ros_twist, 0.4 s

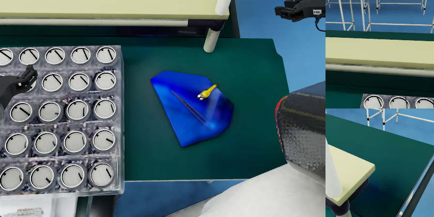R 404 -277 174, 70 20 -68, 28 -96 0, 25. L 430 337 192, 80 -19 -58, -24 -97 -1, 62. Camera 66 186 700, 35 -18 -92, -36 -93 4

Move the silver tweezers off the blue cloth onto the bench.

right_twist: {linear: {x: -0.051, y: 0.118, z: -0.042}, angular: {x: -0.14, y: 0.36, z: 0.05}}
right_gripper: {position: 0.025}
left_twist: {linear: {x: 0.000, y: 0.000, z: 0.000}, angular: {x: 0.00, y: 0.00, z: 0.00}}
left_gripper: {position: 0.062}
